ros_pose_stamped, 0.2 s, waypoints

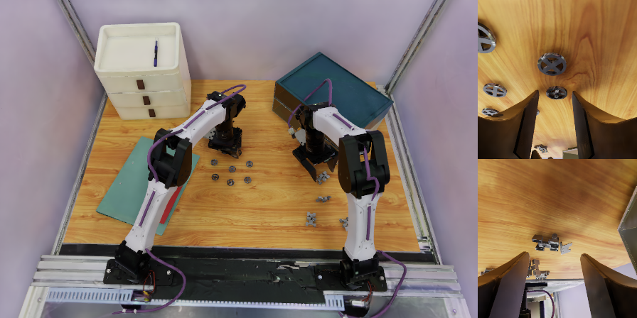R 332 -255 33, -13 -19 -97, 50 -86 10, 62. L 423 38 14, -1 0 -100, 98 -18 -1, 38. Camera -164 1 957, 51 2 -86, 3 -100 -1
right_pose: {position: {x: 0.3317, y: -0.2554, z: 0.0334}, orientation: {x: 0.960, y: 0.256, z: -0.089, w: 0.076}}
right_gripper: {position: 0.0624}
left_pose: {position: {x: 0.4228, y: 0.0380, z: 0.0137}, orientation: {x: -0.769, y: -0.639, z: 0.005, w: 0.002}}
left_gripper: {position: 0.0378}

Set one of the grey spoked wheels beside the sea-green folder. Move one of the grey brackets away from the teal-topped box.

right_pose: {position: {x: 0.3320, y: -0.2543, z: 0.0114}, orientation: {x: 0.958, y: 0.256, z: -0.101, w: 0.073}}
right_gripper: {position: 0.0621}
left_pose: {position: {x: 0.4230, y: 0.0389, z: 0.0109}, orientation: {x: -0.769, y: -0.639, z: -0.004, w: -0.003}}
left_gripper: {position: 0.0379}
